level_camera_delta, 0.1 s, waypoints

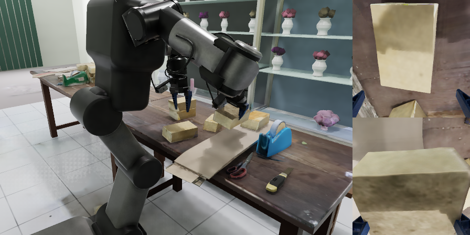R 236 370 1022, 7 92 38, -69 -23 69, 82. L 27 383 1127, 9 98 -15, -48 17 86, 100. Camera 514, 0 36 93, 100 0 0

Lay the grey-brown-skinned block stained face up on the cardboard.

R513513490487498489496 L501514482515502508501
